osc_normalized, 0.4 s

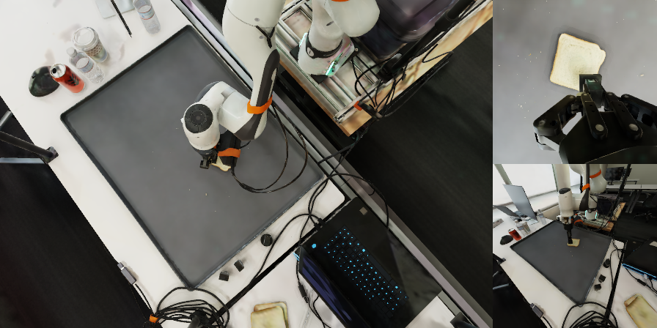R 540 56 74, 2 1 -100, 77 64 2, 20. Camera 605 328 1105, -13 -16 -98, -78 63 0

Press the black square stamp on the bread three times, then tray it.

[-0.164, 0.274, 0.038, 0.003, -0.003, 0.007, 1.00]
